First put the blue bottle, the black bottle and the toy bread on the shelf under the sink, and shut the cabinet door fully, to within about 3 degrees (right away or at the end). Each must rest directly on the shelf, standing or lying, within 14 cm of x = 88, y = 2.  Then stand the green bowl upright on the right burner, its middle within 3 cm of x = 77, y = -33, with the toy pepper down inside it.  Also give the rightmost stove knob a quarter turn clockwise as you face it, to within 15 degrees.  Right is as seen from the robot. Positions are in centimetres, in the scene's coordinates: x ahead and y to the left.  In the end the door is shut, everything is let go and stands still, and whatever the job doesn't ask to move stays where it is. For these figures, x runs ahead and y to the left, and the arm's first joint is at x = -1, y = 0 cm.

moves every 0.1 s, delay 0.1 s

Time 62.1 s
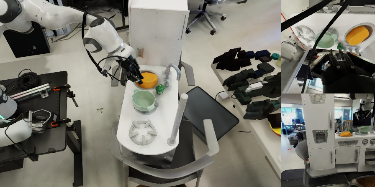C551 R506693428552584483510513599033e359632473

R504515499
R508529498
R508528497
R512534495
R515535494
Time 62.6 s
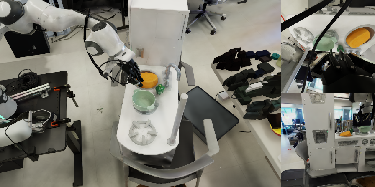C551 R506699428551585484510513599033e361635473

R516533496499500497500
R515531496499500497500
R514526496499500497500
R513523497499500497500
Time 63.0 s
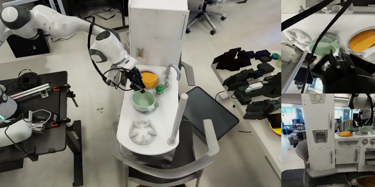C551 R509710427551585483510513599033e365640472

R510514498
R508507499
R506501500500500497466
R505498501500500497466
